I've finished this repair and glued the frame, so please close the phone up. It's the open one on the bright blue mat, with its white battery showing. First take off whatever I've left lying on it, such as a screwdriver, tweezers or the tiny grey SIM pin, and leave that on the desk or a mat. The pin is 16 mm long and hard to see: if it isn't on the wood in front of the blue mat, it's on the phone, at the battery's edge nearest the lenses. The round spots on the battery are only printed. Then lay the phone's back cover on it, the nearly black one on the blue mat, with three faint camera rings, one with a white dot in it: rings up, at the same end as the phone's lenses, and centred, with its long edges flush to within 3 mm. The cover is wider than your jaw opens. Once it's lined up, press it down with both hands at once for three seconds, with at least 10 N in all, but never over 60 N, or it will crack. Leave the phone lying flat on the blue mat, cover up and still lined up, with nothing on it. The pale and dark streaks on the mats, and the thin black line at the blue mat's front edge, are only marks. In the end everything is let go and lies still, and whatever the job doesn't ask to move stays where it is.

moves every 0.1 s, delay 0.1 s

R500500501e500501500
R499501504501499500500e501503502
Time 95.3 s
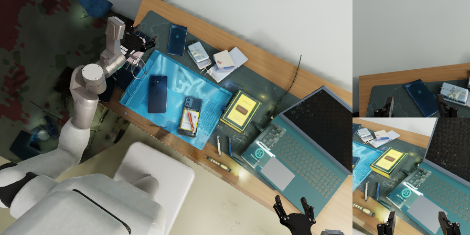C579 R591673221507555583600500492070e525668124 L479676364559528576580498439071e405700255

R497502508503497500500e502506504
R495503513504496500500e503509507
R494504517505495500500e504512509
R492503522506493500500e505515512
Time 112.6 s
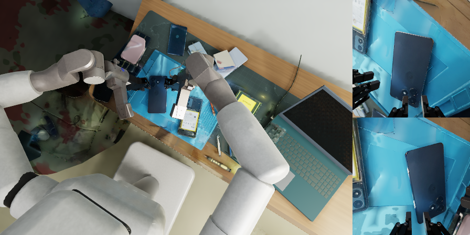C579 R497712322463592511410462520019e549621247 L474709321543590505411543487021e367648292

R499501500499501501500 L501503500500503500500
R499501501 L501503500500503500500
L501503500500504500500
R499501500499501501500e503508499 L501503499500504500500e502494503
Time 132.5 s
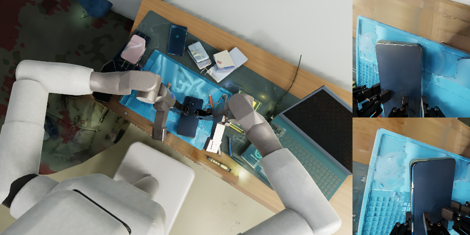C579 R526720294462592510411460523019e577628219 L512719298539592491411540522021e405645307

R492491502 L505492498
R493486502500498501500 L505487498500500499500
R493489503 L505490498500499498500
R493495503501498502500 L506495498
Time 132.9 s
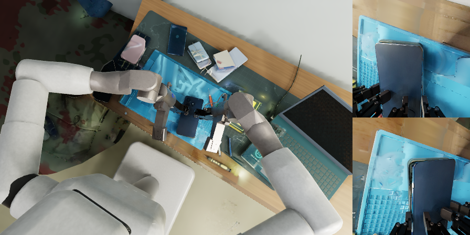C579 R526718294462592509411461523020e577627220 L512718298538592491410539521022e405645307

R493498502 L505497498
R494497502e498495503 L506496498
R494496503e498494503 L506495498
R494495503 L506495498
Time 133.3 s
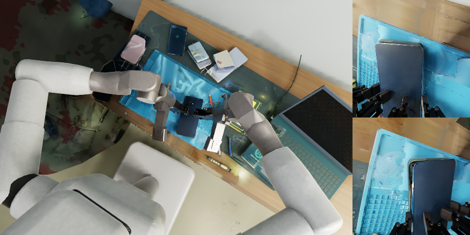C579 R526719294462592508411461522020e576627220 L512718298538592491410539521022e405645307

R494495503 L506495498
R494495502 L506495498
R494495502 L506495498
R494495502 L506495498
R494495502 L506495498
R494495502 L506495498
R494495502 L506495498
R494495502 L506495498
R494495502 L506495498
R494495502 L506495498
R493496502501498502500 L505496498500499498500
R492496502501497502500 L505496497500498498500
R492498503 L505499497
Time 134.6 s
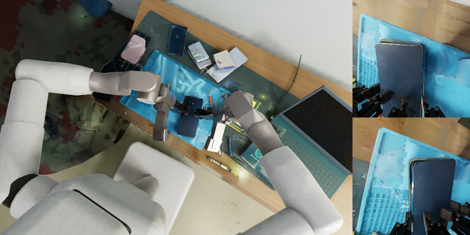C579 R526719294462592508410461520020e576626221 L512718298538592492410539519022e405645307

R491500503 L505501498
R493501501 L503501498
R496500501 L503501498
R498498501e499494501 L501500499
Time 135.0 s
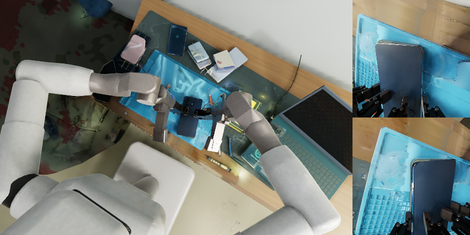C579 R526720294462592508410461519020e576627221 L511719297538592492410539519022e404646307

R499498501e499493501 L500500500
R501499500 L499501500
R503499501 L499501500
R504500501 L498501500
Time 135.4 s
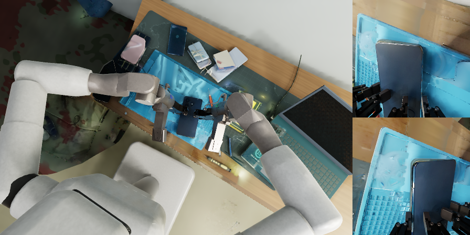C579 R525720294460591508411459518019e576626221 L511720298539592492410540519022e403646306

R505500501 L498501500
R506500501 L498501500
R506501501e499493501 L498502499
R505501501e499492501 L498502499
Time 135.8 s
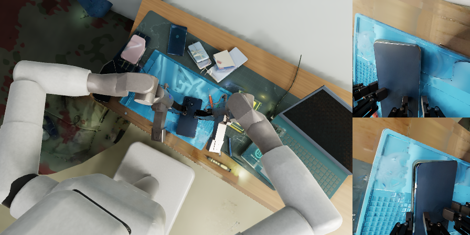C579 R526720293459591508411458518019e576626221 L510720298540591492410540519021e402646306

R506502500 L498503499
R506502500 L498503499
R507503499 L498504499
R507504499 L497504499
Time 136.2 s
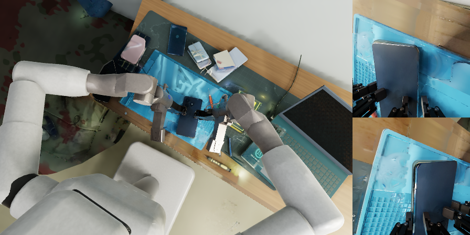C579 R526720293459591508411458518019e575624221 L510721298540591492411541519021e402646306

R507505498 L496505499
R507506497e499495500 L495506499
R507506497e499494501 L495507499
R508506497499500497500 L495506499
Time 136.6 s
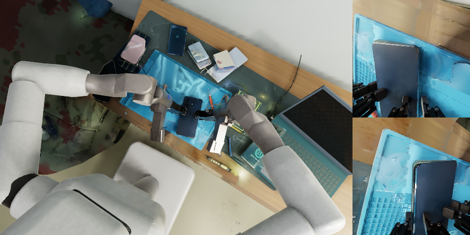C579 R526721293458590509412457518019e575624221 L510721298541591492411542519021e401646306

R508506497499500497500 L495506498
R507506497 L495506498
R507506497 L495506499
R508505497 L495506499
R508505497 L495506498
R507506497 L495506498
R507506497 L495506499
R507506497 L495506499
R507506497 L495506498
R507506497 L495506498
R507505497 L495506499
R507505497 L495506499
R507506497 L495506498
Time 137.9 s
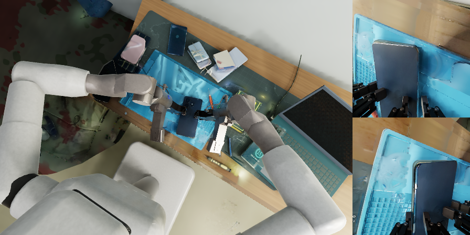C579 R526721293458590509412457518019e575623222 L510721298541591493411542519021e401646306

R507506497 L495506498
R507506497 L495506499
R507506497 L495506499
R507506497 L495506498
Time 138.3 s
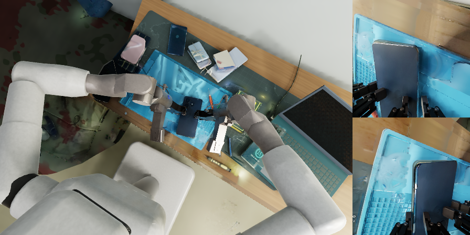C579 R526721293458590509412457518019e575623222 L510721298541591493411542519021e401646306

R507506497 L495506498
R507506497 L495506499
R507506497 L495506499
R507506497 L495506498
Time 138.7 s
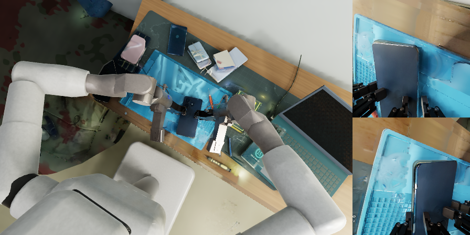C579 R526721293458590509412457518019e575623222 L510721298541591493411542519021e401646306

R507506497 L495506498
R507506497 L495506499
R507506497 L495506499
R507506497 L495506498
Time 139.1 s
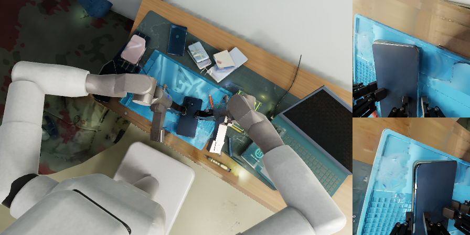C579 R526721293458590509412457518019e575623222 L510721298541591493411542519021e401646306

R507506497 L495506498
R507506497 L495506499
R507506497 L495506499
R507506497 L495506498
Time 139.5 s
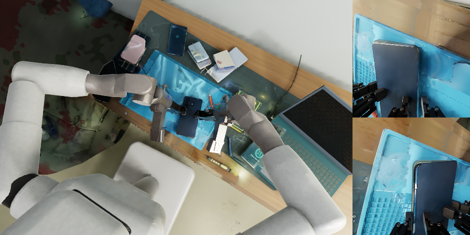C579 R526721293458590509412457518019e575623222 L510721298541591493411542519021e401646306

R507506497 L495506498
R507506497 L495506499
R507506497 L495506499
R507505497 L495506498
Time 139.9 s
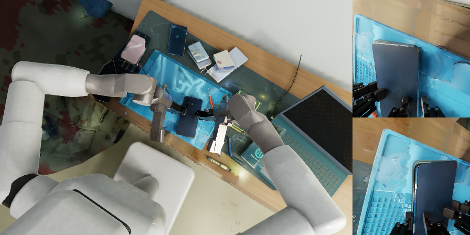C579 R526721293458590509412457518019e575623222 L510721298541591493411542519021e401646306

R507506497 L495506498
R507506497 L495506499
R507506497 L495506499
R507506497 L495506498
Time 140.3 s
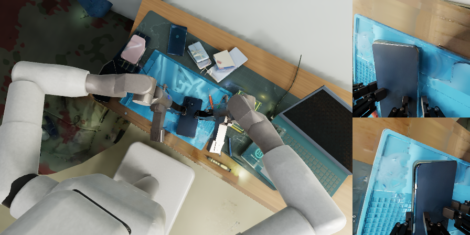C579 R526721293458590509412457518019e575623222 L510721298541591493411542519021e401646306

R507506497 L495506498
R507506497 L495506499
R507506497 L495506499
R507506497 L495506498
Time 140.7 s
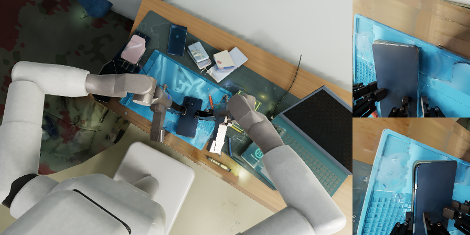C579 R526721293458590509412457518019e575623222 L510721298541591493411542519021e401646306

R507506497 L495506498
R507506497 L495506499
R507506497 L499502499
R507506497 L503497500
R507506497 L504496500
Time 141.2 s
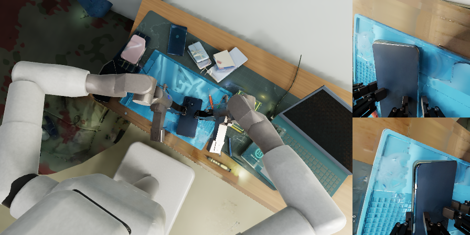C579 R526721293458590509412457518019e575623222 L510721298541591492411542519021e401646306

R504502500 L501491501
R500498502 L497487502
R498496504 L496487502
R501491503500500499508 L495488502500500501511
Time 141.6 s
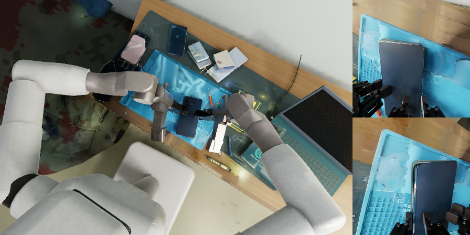C579 R525720293459591507411459519019e575622222 L510717298540591492411541519021e402644307

R505487502501501499508 L494487502500500501511
R507486502501501499505 L495485503500501500508
R506490502 L496489502
R507489502501500499511 L496491502501500500509
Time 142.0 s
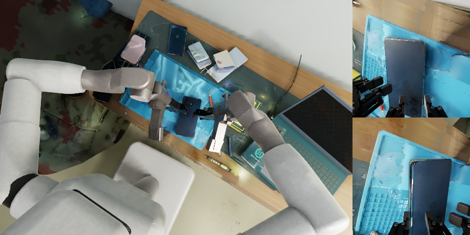C579 R526716293460591507411459519026e575619222 L509712298540591491411541518031e400642307

R509486501501500499511 L495491501501500500509
R509484501501501500507 L495489502500500501505
R509484501 L495489502
R508487501e499488496 L496490502e496488501
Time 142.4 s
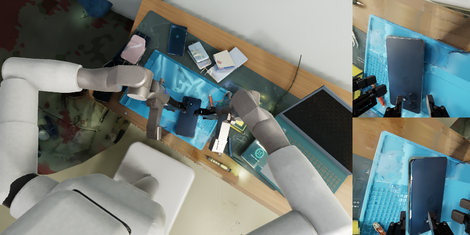C579 R527712293459591508411459519036e575617220 L507709298540591491410541518039e398641307

R508487501501500499508e499488497 L495491502501501500506e495487501
R509485501501500499508 L496491502501501499506
R509484501501500499505 L497491501
R510485501 L497490501
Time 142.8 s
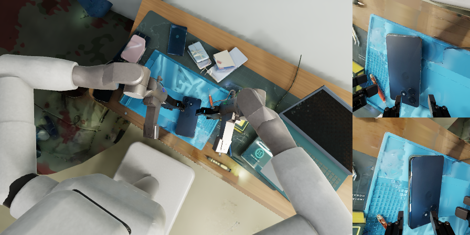C579 R530707292460591508411459519044e575614219 L505706299539592492410540518044e397638307

R507489501 L498492501
R505494502 L499496501
R503498501 Le501494501
R503498501 Le501494501
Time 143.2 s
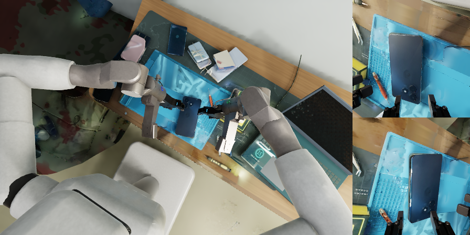C579 R531704292460591508411459518044e575612217 L505704299540591492411541518044e396637307

R503498501
R503498501
R502499501
hold
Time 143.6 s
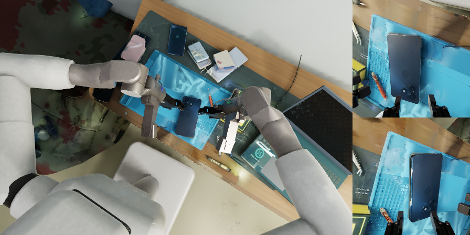C579 R531703292460591508411459518044e575612217 L504704299540591492411541519044e396635307

hold
hold
hold
hold
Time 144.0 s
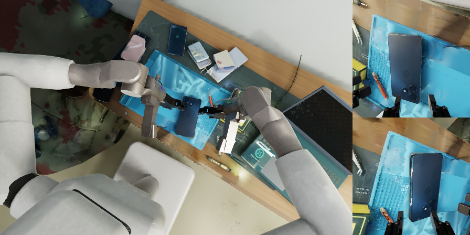C579 R532703292460591508410459518044e575612217 L505703299540591492411541519044e396635307

hold
hold
hold
hold
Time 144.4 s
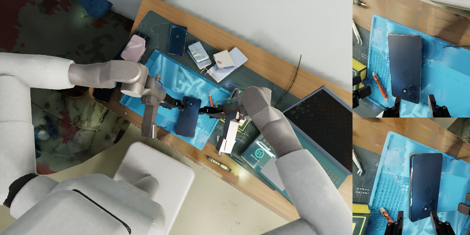C579 R532703292460591508410459518044e575612217 L505704299540591492411541519044e396635307

hold
hold
hold
hold
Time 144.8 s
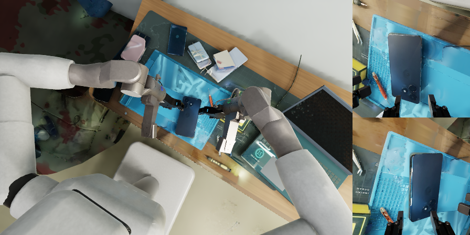C579 R532703292460591508410459518044e575612217 L505704299540591492411541519044e396635307

done
